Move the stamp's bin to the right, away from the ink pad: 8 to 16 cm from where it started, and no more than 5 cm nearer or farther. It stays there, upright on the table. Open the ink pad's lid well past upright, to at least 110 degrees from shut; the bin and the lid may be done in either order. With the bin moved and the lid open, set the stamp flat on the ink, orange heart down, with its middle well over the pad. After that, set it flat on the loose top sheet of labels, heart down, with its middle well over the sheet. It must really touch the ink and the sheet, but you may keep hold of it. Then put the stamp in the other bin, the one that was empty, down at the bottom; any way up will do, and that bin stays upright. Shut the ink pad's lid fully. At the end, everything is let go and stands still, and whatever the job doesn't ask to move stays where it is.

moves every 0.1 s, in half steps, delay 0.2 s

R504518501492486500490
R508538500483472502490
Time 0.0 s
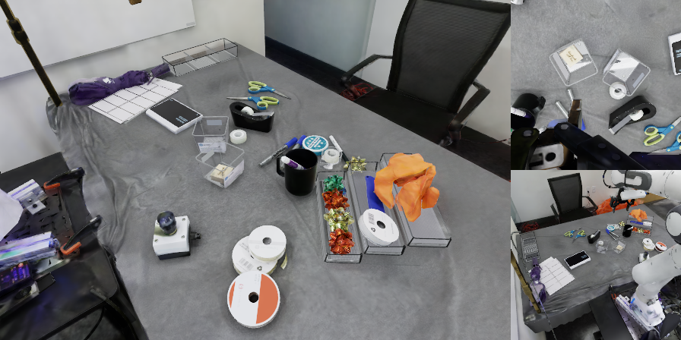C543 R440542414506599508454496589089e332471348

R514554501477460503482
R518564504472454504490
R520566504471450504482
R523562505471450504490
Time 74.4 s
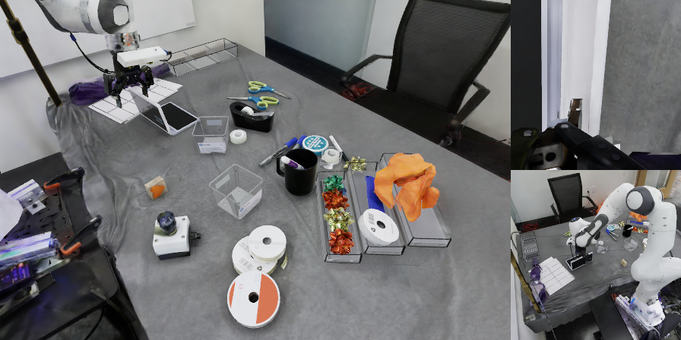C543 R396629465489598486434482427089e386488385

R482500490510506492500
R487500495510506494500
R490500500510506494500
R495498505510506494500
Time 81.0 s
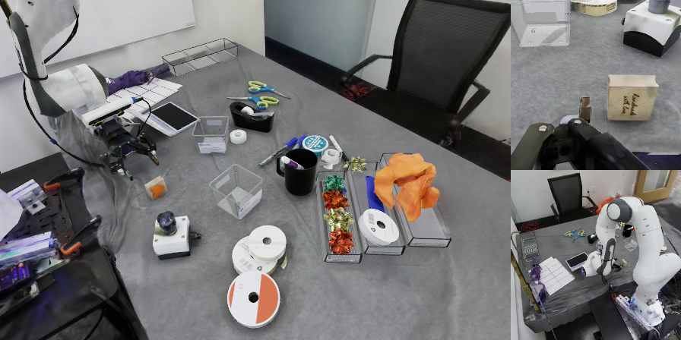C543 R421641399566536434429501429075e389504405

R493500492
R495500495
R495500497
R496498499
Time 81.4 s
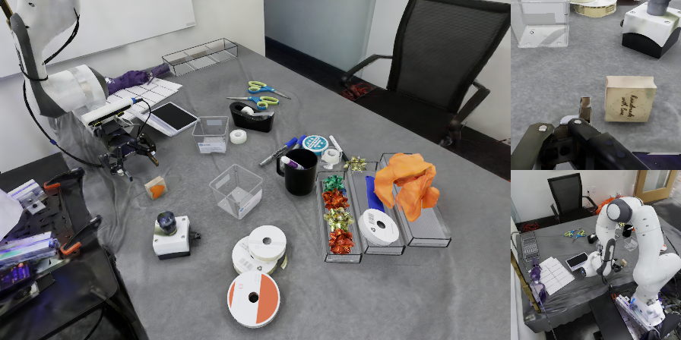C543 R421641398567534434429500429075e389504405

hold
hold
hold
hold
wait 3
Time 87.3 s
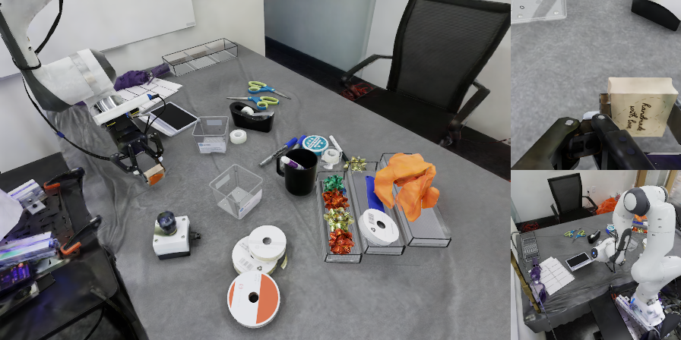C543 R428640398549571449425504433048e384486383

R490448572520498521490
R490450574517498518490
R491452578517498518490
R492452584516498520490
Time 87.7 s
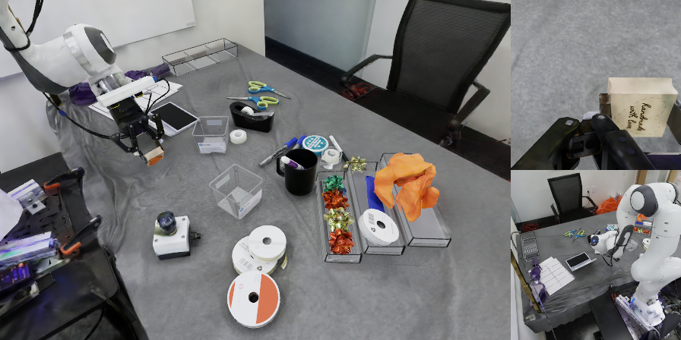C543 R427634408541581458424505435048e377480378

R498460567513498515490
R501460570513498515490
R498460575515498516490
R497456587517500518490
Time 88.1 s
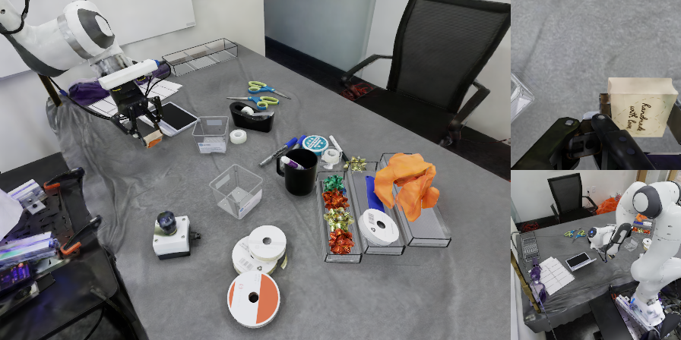C543 R425627418535587465424505436048e371477376

R500462574513498515490
R500460576513498515490
R497460579515498518490
R495456589518498518490
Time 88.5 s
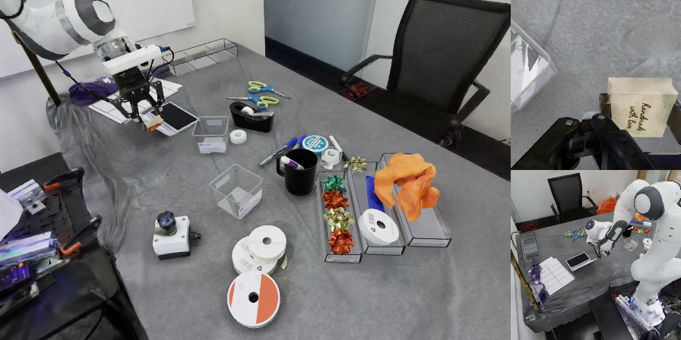C543 R425622428529591472423505437048e368476376

R498464573513498515490
R497468579515498516490
R494472585516498520490
R492474590518498520490
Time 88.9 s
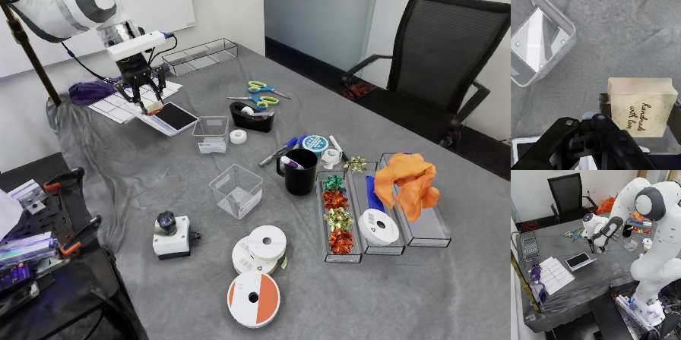C543 R424615440522595480422505438048e366475375

R494488601523498524490
R492504609525498526490
R491518598523498528490
R491538596523498528490
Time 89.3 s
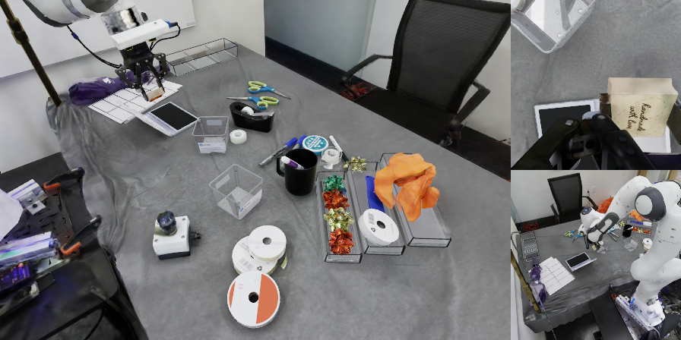C543 R423611452515598490421506440048e367476376

R491554598526498530490
R491560594525498528490
R492572592524498530490
R492580592525498528490
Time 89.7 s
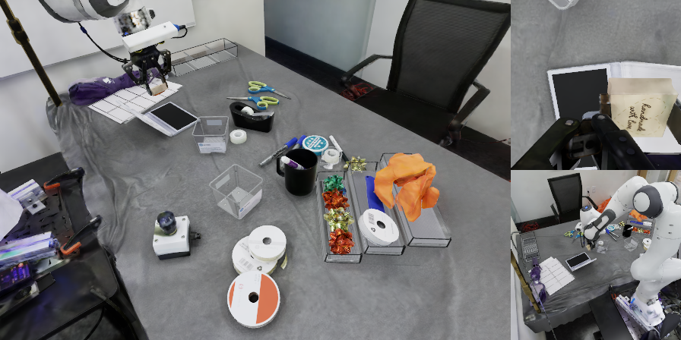C543 R423614461507600499420505441048e374479378

R490586592527498528490
R491570576521498525490
R494572574521498525490
R495574577522498523490e584582529
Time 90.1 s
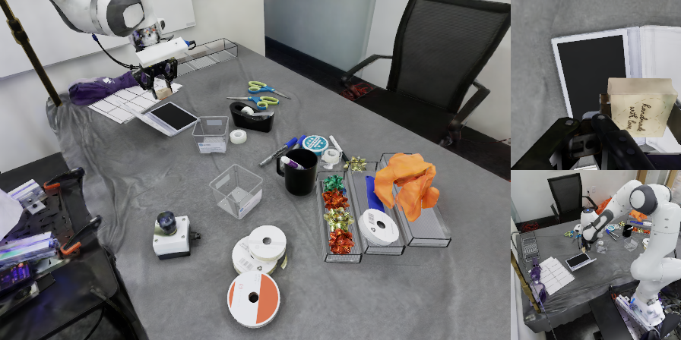C543 R421624471497599510419504442048e386486380

R494582583525498524490e586592529
R495572571520498521490
R494578562517498518490
R496576554513498515490
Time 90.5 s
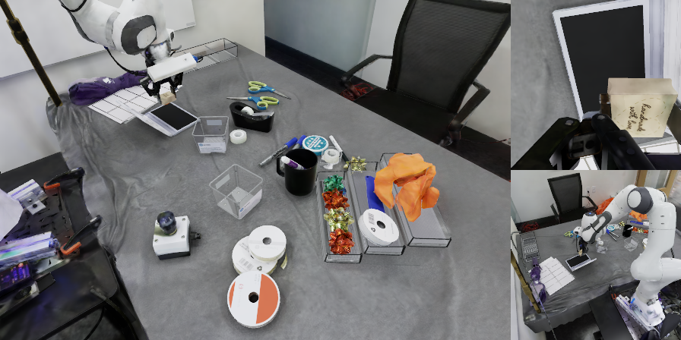C543 R421632479488597521418502443048e396495382

R496566546512498513490
R496564538508496510490
R497560530505496507490
R499556524503496505490
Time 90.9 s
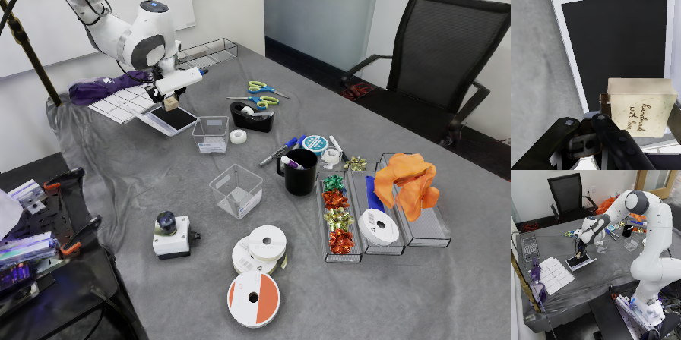C543 R421640484483595527417501444048e403503384

R497544522
R496540520
R496538520
R496534518
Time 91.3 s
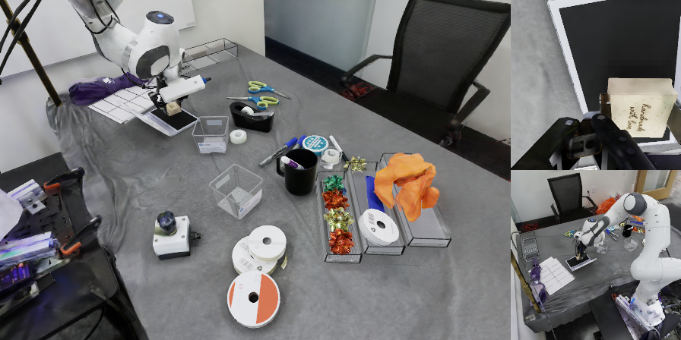C543 R421646485481594528417500444048e407508385

R496536518
R497536516
R499538516
R499540516
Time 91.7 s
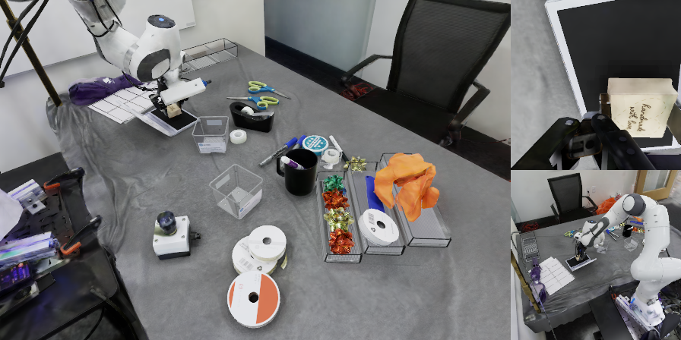C543 R421648485481594528417500444048e407510386

R497536516500494500490
R497530516500494500490
R497526516500494500490
R497522514500494498490
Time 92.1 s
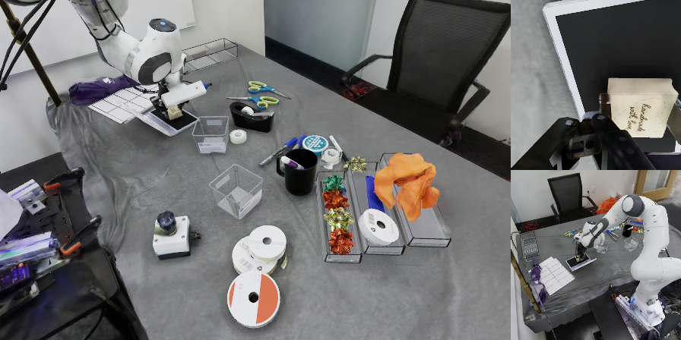C543 R421650485480594528417500444048e408511387

R497522514498494498490
R497522514498494498490
R497520514
R496518509
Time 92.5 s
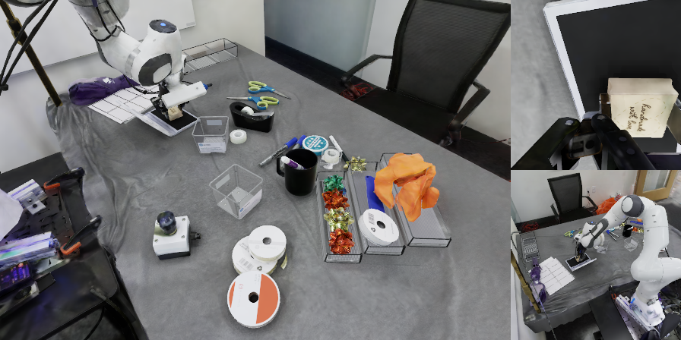C543 R421651486481594528418500443048e408511388

R497516503
R497516497
R497516497
R497516497
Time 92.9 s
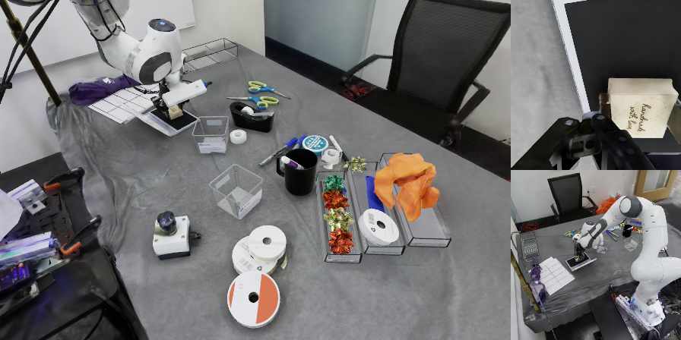C543 R421651488482594528418501442048e407511390

R497490497
R497464497
R474456515
R452448530
R452456524
R439468527495502505490
R432478532493504505490
R424482539493506505490
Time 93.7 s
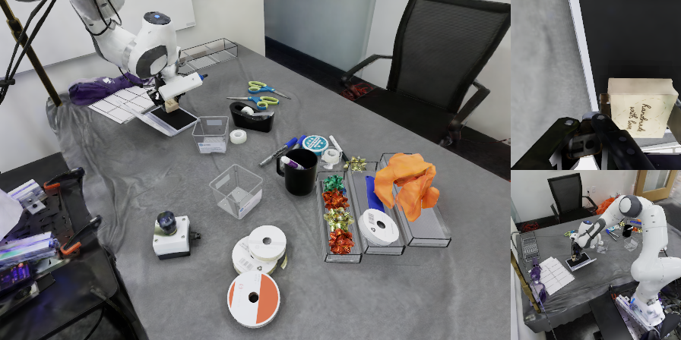C543 R416647493481594530420503440048e405510391

R443484528493506503490
R446484533495506503490
R447486535496508501490
R441488542496508501490
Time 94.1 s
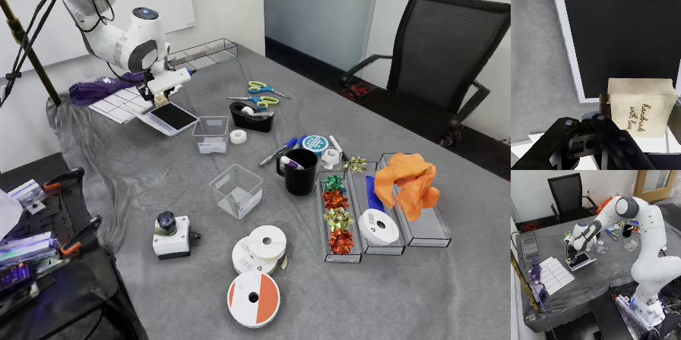C543 R404645501479593529421501439048e401510397

R456488531496508501490
R451490538496508501490
R450490542498508500490
R440492550498508500490
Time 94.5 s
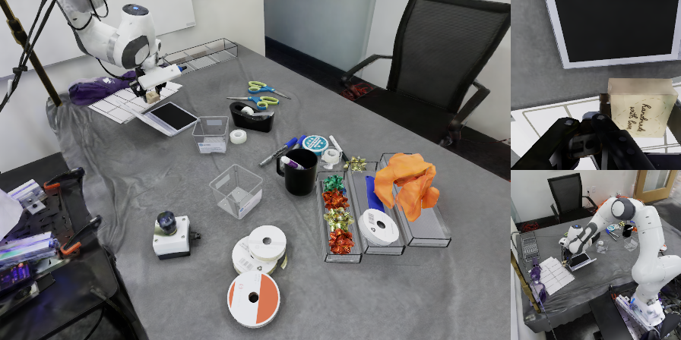C543 R396645507479594528421501439048e397510402

R455492537498508502490
R450494540498508502490
R449496546498510502490
R446498550498510502490
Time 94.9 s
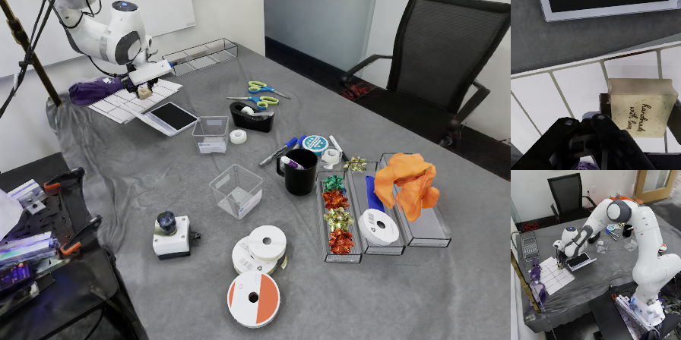C543 R387644514480594528421501439048e393511408

R456500540497508503490
R472516527497508503490
R488532516497508503490
R501542506497508503490
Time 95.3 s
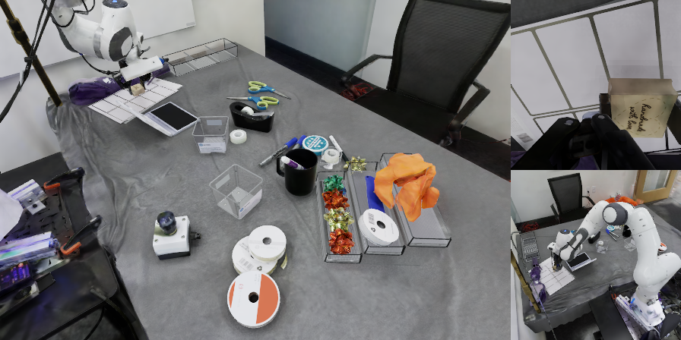C543 R379644520480594528420502439048e389512412

R503544505497508503490
R501538504499508504490
R501524506500506502490
R501518506500506502490
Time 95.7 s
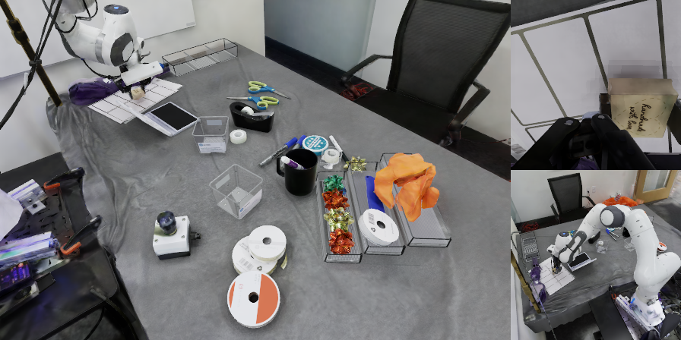C543 R379650520480594527420500440048e389515414

R503514505
R503516505
R502522502
R502526502
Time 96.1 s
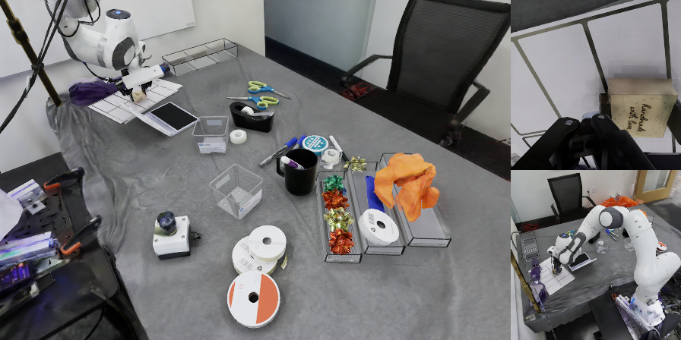C543 R379652521480594528420500441048e389517415

R502532502
R502532502
R502532502
R502532502
R502532502
R502532502
R502532502
R502530502
R502530502
R502530502
R502532502
R502504502
R504476501
R522466482496510501490
R544456460494514501490
R548454449492516500490
R557458429490518500490
R558462414485520501490
R560464405484522500490
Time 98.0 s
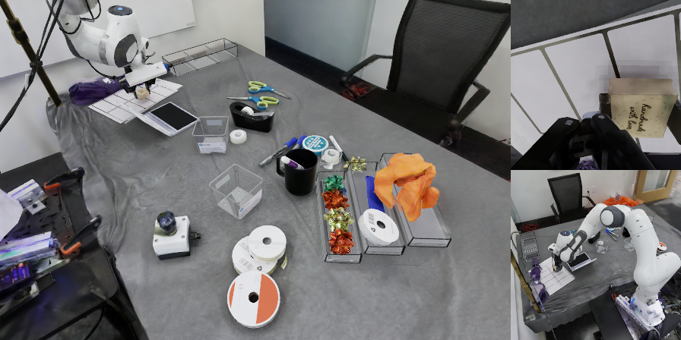C543 R384648520482594529418502443048e390515413

R543470415485520501490
R544468413485520501490
R546468412485520503490
R554466405483522502490
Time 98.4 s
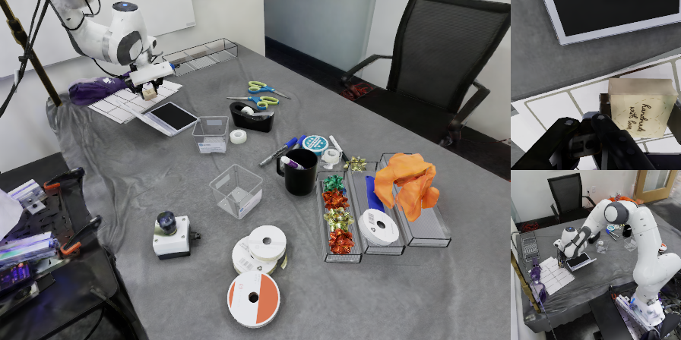C543 R394646512486595527414502449048e391509408

R543468417485518503490
R543466415485518501490
R544464413485520501490
R549462406485522501490
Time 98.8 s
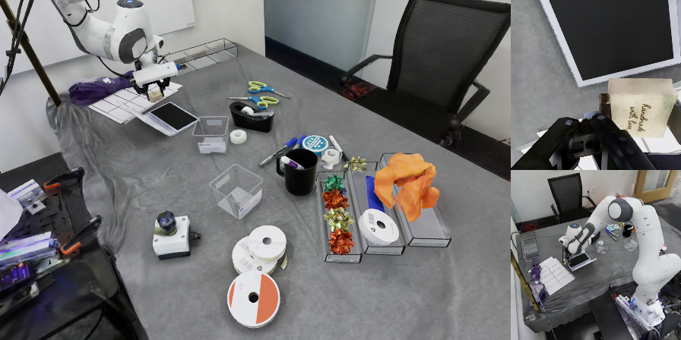C543 R404643503488596524410500456048e392504403

R538466418487518501490
R541464415487518503490
R542464413485520503490
R547460406485522503490
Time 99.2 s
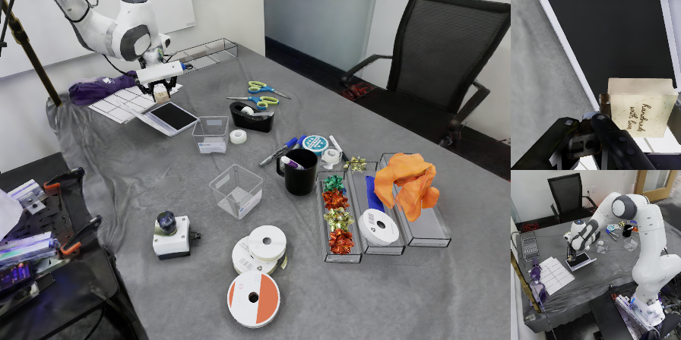C543 R412640495491597522408500462048e392500398

R536466420487518501490
R537464418487518501490
R537464414485518503490
R545460409485522503490
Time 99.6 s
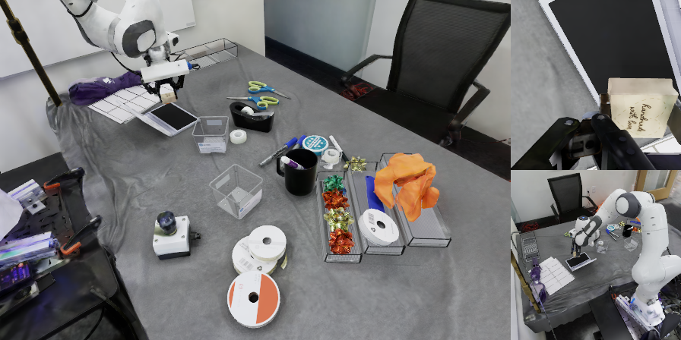C543 R420637488493598520405500468048e391497394

R534464421487518503490
R537466418487520503490
R537468416487520503490
R543470409487522503490
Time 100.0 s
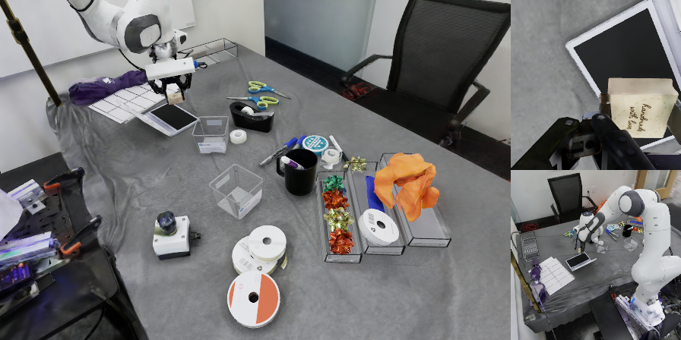C543 R429632479495599516403500475048e391493390

R531474423489518504490
R532476419487520503490
R535478418487520503490
R542478411487522503490
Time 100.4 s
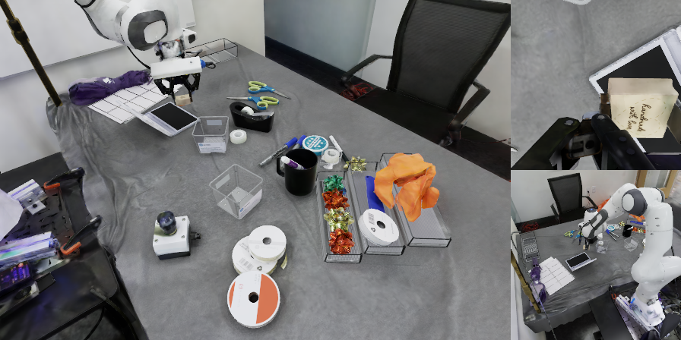C543 R438630470497599513402500481048e390491386

R531480425489518504490
R533484423489520504490
R538486422489520504490
R542488419487522503490
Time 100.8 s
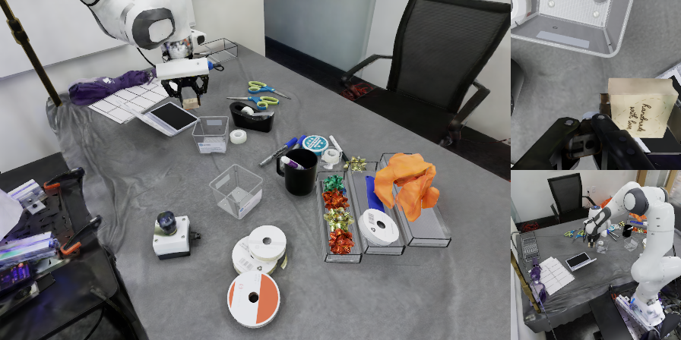C543 R446629461499600509401500488048e390490384

R536488430489520504490
R532488437489518502490
R527490444489516502490
R522490447489516502490
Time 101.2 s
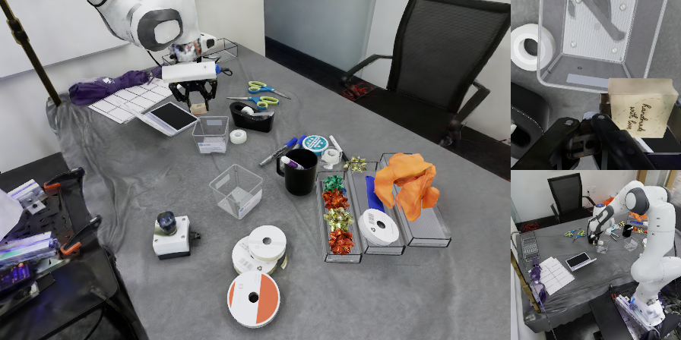C543 R453628454500600506400500494048e391490382

R519490451491514504490
R516490456491512504490
R511492459491512504490
R508494463493510505490
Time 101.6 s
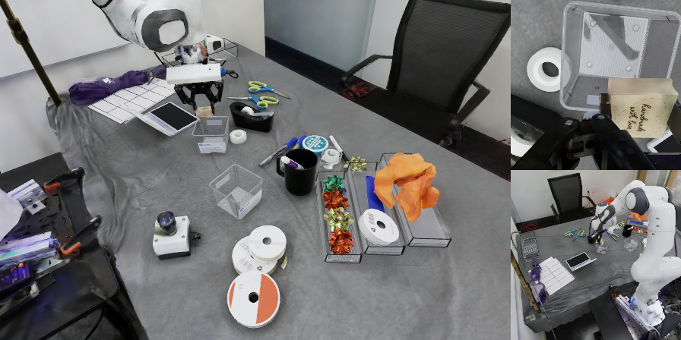C543 R458628449501600504400501498048e391490381

R505494466493510503490
R505496466493510503490
R505496466493510503490
R503496470493510505490
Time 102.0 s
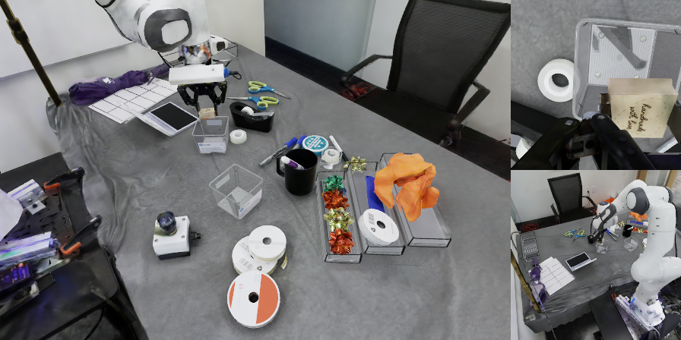C543 R460628446501600503400501501048e392490381

R499494475493508505490
R496494479493508505490
R494496480495508505490
R492498482495508505490
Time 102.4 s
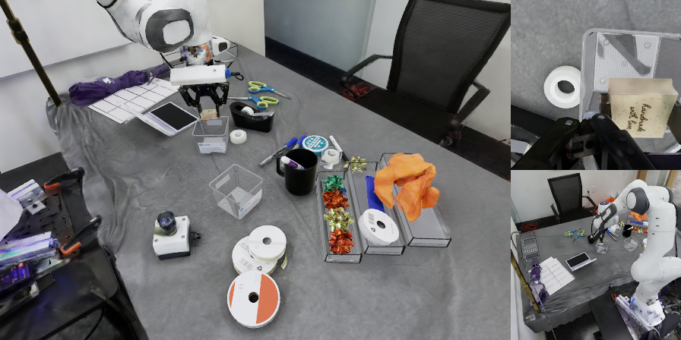C543 R462628444502600502400502502048e392490381

R492498482495508505490
R493496484495506503490
R496496491
R495494497
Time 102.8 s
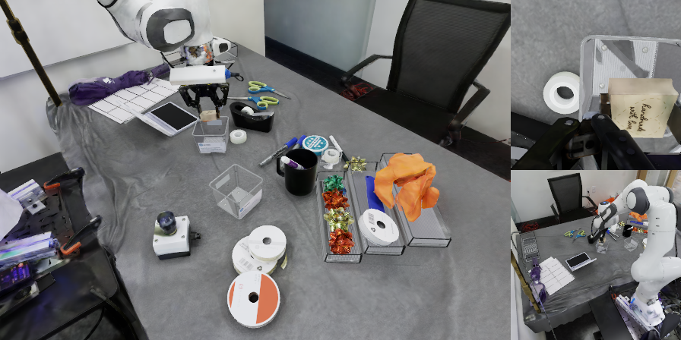C543 R461628443500600500400500504048e392490380

R496494499
R496496501
R498496500
hold
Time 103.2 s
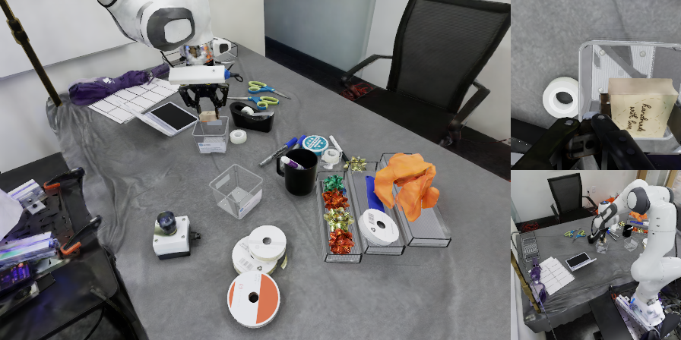C543 R461627442500600500400500505048e392490380

hold
hold
hold
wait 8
R502516502
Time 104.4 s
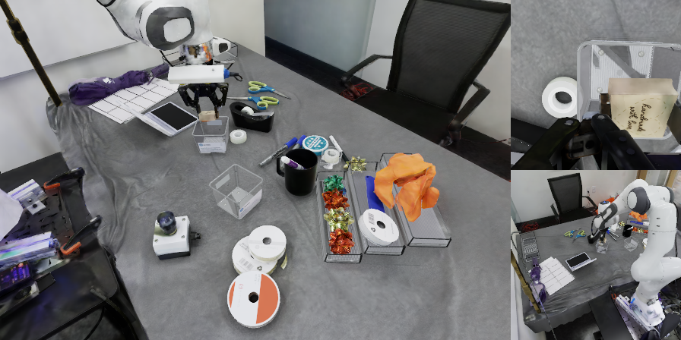C543 R461627442500600499400500505048e392490380

R502534502
R503550505
R507562508
R510570510
R512572513
R513568513
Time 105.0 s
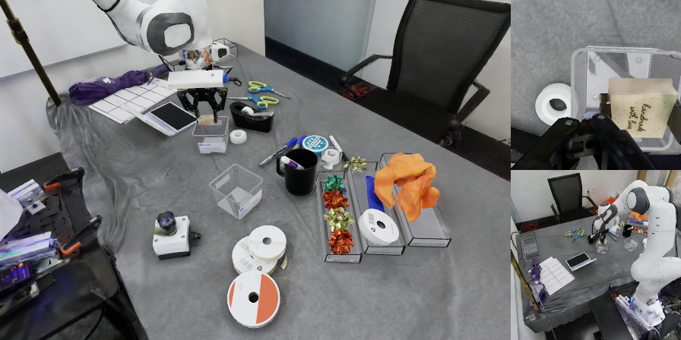C543 R459631441499600498400499504048e393491380

R515562516
R515552518
R516544520
R516540520
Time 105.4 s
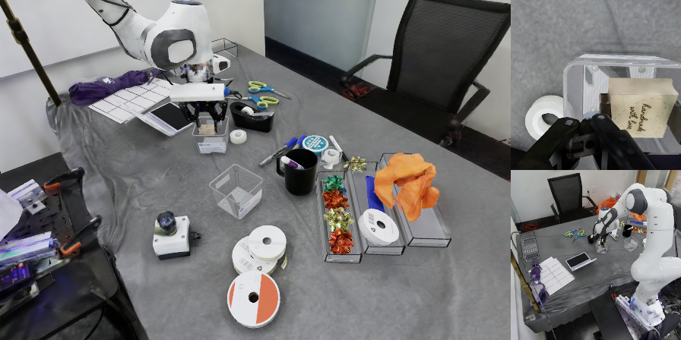C543 R459640440498600499400498504048e397495381

R517538518
R517532518
R517532516
R517532516
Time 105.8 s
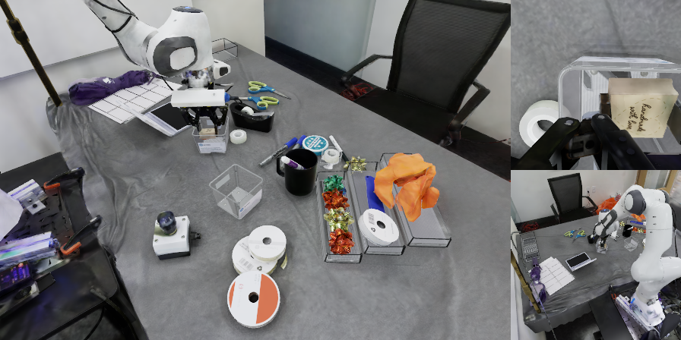C543 R459642440498600499400498504048e398496382

R515534516
R515530518
R515526518
R517522518
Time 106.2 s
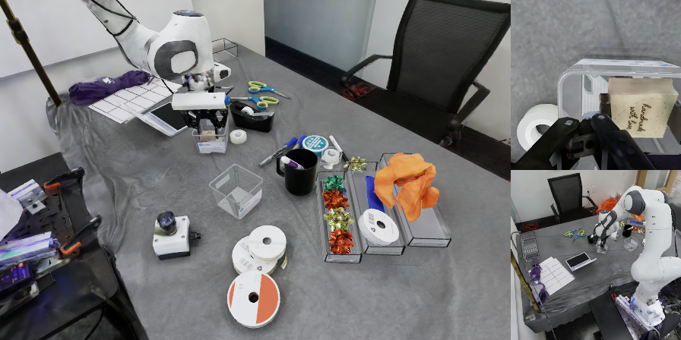C543 R459644440498600499400498504048e399498383

R517520518
R513518515
R510514510
R503510505
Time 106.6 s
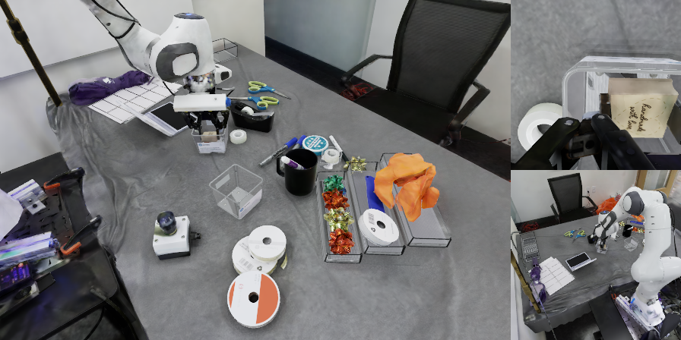C543 R460646442500600499400500505048e400499384

R500508502
R498508500
R498508500
R498508500502500500514
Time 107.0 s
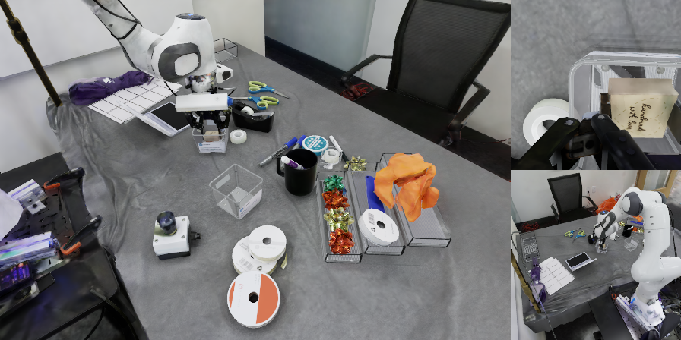C543 R461646442500600499400500505048e400500385

R498508500502500500508
R498508500502500500508
R497510497
R500500500
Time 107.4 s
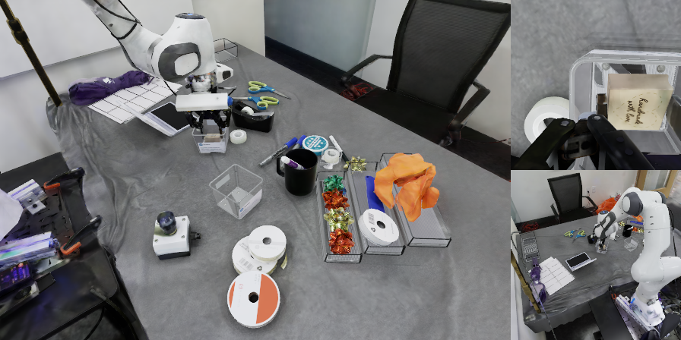C543 R461646443501600500400501505055e400500385

hold
hold
hold
R500472500
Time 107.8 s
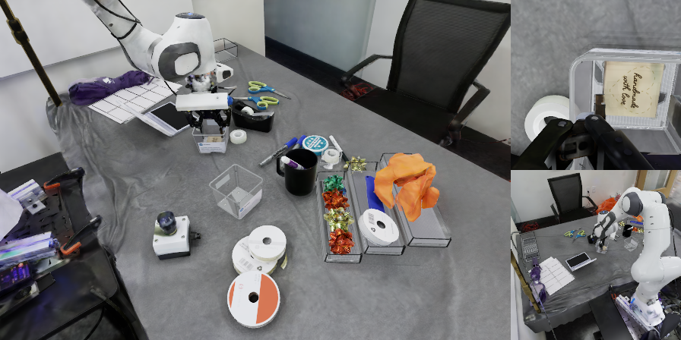C543 R461646443501600500400501505056e400499385

R500444500
R498416500
R495392497
R486378491
R478374487497500503500
R450390487497506503500
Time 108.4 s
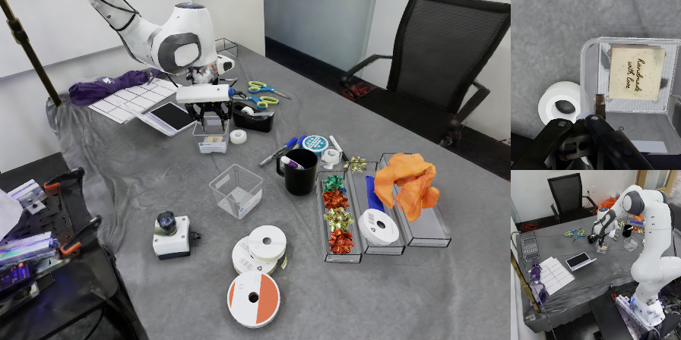C543 R463639445502600501400502506056e398497384

R419406486497512503500
R401424486497516505500
R387434485497522505500
R382438486497524503500
